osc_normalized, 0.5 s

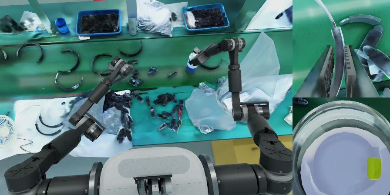R 677 -314 189, 34 27 -90, 65 -76 1, 66. L 682 116 85, 33 -7 -94, -18 -98 1, 11. Camera 7 18 1251, 38 -2 -92, -7 -100 0

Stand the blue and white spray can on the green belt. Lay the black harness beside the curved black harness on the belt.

[-0.011, -0.001, -0.251, -0.002, -0.001, -0.001, -0.25, 0.051, 0.035, -0.355, 0.004, 0.001, 0.035, 1.00]
